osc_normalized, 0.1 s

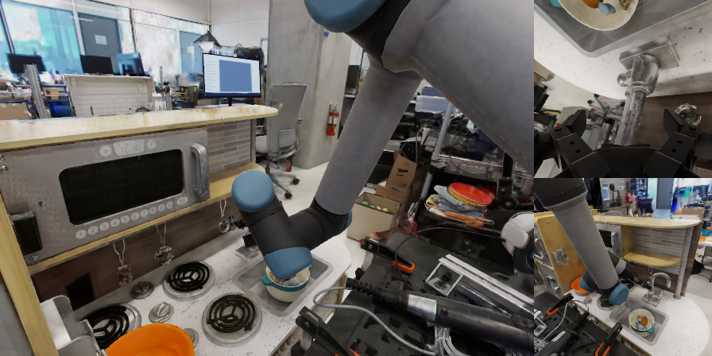R 665 -68 196, 48 -57 -66, 56 78 -27, 85. Camera 234 393 572, 61 -70 -37, -74 -67 5

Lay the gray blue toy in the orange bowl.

[-0.011, 0.000, -0.009, 0.002, 0.089, 0.064, -1.00]
